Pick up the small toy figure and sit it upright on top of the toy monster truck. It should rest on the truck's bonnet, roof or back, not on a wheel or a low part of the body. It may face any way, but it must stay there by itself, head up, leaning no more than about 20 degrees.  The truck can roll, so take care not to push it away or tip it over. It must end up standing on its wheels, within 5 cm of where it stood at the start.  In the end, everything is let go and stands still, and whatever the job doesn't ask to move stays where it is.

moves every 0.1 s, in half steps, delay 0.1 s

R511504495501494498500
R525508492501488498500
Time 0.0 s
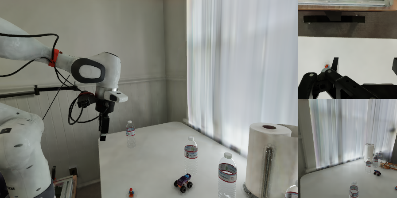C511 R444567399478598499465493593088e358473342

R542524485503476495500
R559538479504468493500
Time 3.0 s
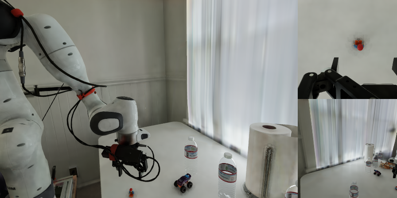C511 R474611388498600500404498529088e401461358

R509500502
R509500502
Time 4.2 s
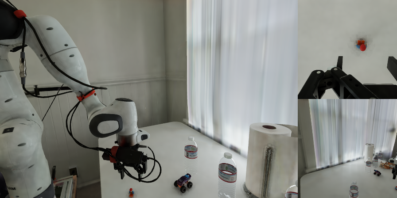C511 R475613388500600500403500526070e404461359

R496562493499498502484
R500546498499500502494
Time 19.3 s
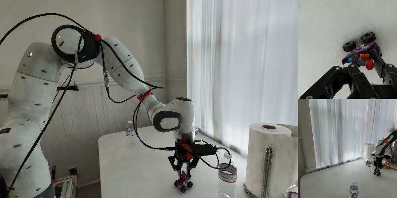C511 R533616395500600500401500489038e442478379

hold
hold
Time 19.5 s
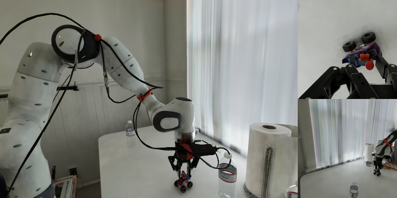C511 R533616395500600500401500489040e442478379

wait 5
R500486500
R500470500
R502446500500500500525
R502424500500500500525
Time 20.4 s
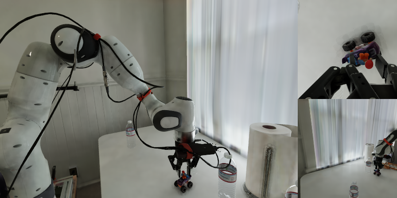C511 R533615395499600501401499489041e441477378

R501404498498500499540
R500390494498500499536
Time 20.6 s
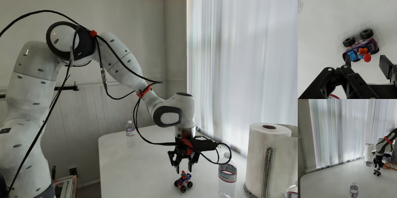C511 R533609396499600502401499489057e439475377

R500418494496502499526
R499450494496502499517
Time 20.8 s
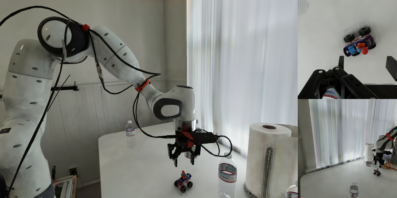C511 R533602396499600502401499488076e435473375

R499482494496502499507
R499504494494502500500
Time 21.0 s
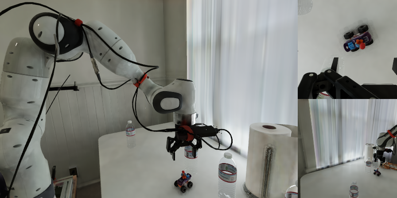C511 R533596396500600503401500488088e432471374

R500510494494502500500
R500510494494502500500
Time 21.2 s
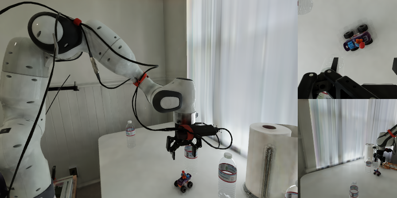C511 R533596396499600502401500488088e432471374

R501510496
R502508500
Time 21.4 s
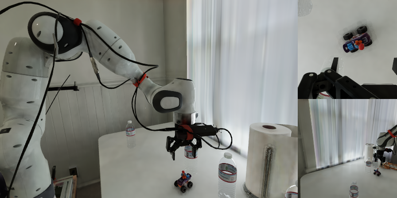C511 R533596395499600501401499489088e432471374

R502506501
R504504501
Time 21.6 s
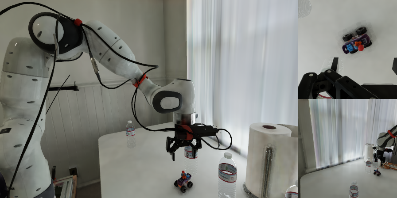C511 R532597395499600500401499489088e432471374

R506502500
R506500500
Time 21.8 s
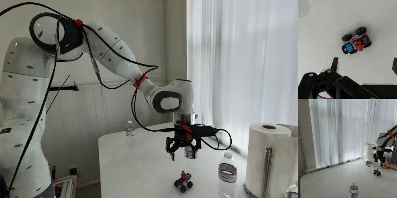C511 R532597395499600500401499489088e433471374

R506498500
R506498500
R506498500
R504498501
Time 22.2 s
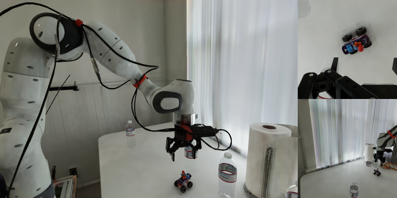C511 R532597395499600500401499489088e433471374

R504500501
hold
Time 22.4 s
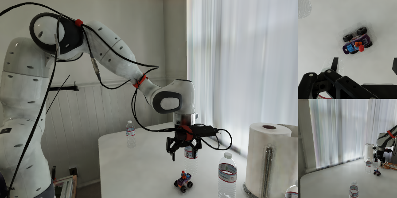C511 R533597395500600500401500489088e433471374

hold
hold
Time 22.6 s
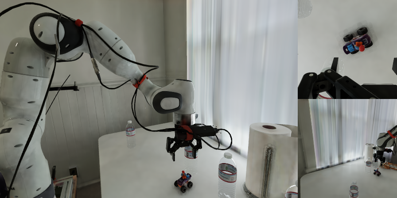C511 R533597395500600500401500489088e433471374

hold
hold
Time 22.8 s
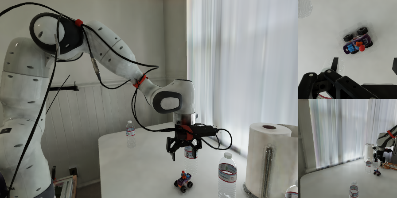C511 R533597395500600500401500489088e433471374

hold
hold
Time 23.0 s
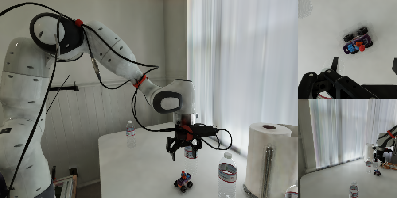C511 R533597395500600500401500489088e433471374

hold
hold
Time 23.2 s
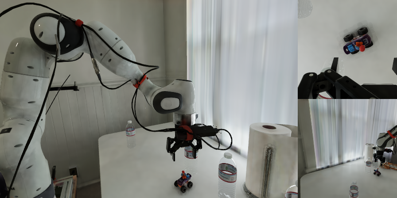C511 R533597395500600500401500489088e433471374

hold
hold
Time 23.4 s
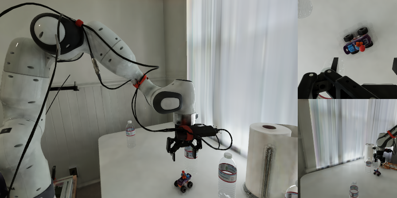C511 R533598395500600500401500489088e433471374

hold
hold
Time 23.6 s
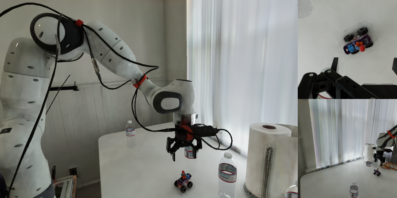C511 R533597395500600500401500489088e433471374

done
